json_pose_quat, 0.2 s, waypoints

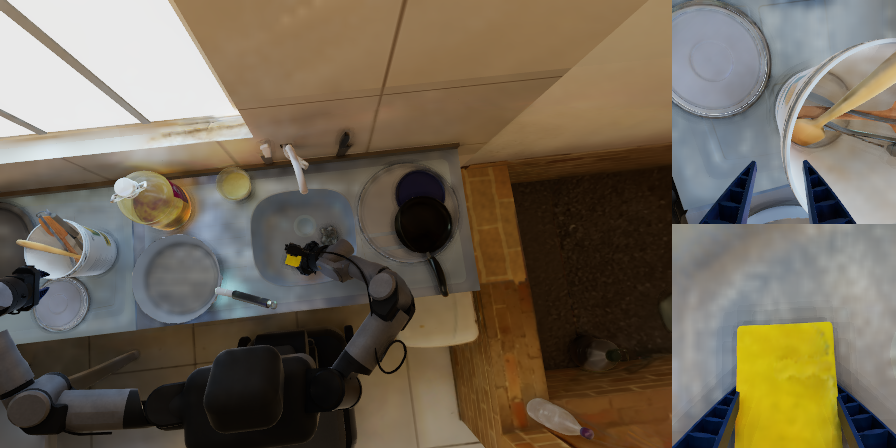R 367 -116 16, 9 48 -87, 92 -38 -11, 68. L 356 618 339, 19 19 -96, 98 -14 16, 35. Camera 280 -240 1453, 14 -2 -99, -10 -99 0
{"right": {"position": [0.367, -0.116, 0.016], "rotation": [0.183, -0.811, -0.528, -0.173], "gripper": 0.068}, "left": {"position": [0.356, 0.618, 0.339], "rotation": [0.008, -0.745, -0.654, -0.134], "gripper": 0.035}}

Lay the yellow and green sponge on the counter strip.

{"right": {"position": [0.366, -0.114, 0.015], "rotation": [0.184, -0.811, -0.528, -0.172], "gripper": 0.027}, "left": {"position": [0.329, 0.611, 0.367], "rotation": [0.005, -0.744, -0.653, -0.138]}}
